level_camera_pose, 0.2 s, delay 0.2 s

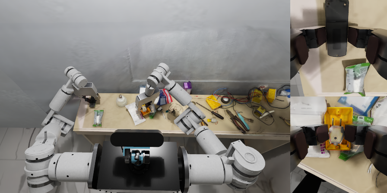R -33 1190 618, -13 98 16, 89 4 45, 26. L -443 1219 691, 0 99 12, 100 0 -2, 46. Camera 1245, -2 86 51, 100 2 0
R492797404487598516589504545026 L389805423500599512600500498046

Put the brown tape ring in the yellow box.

R492797404487598516589504545052 L389804423500599512600500498073
